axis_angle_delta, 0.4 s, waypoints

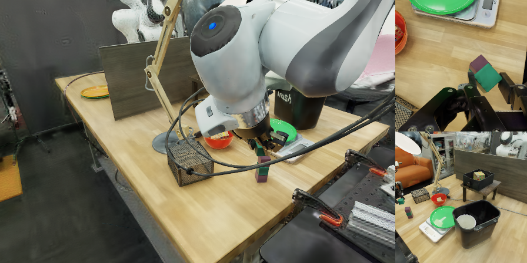R 308 168 126, 14 -57 -81, -97 -23 -1, 34. Camera 29 567 434, 69 -53 -49, -61 -79 -2

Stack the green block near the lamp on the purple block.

position: 0.4 -1.3 -0.3; rotation: 0.95 0.28 0.13 0.7; gripper: 0.0
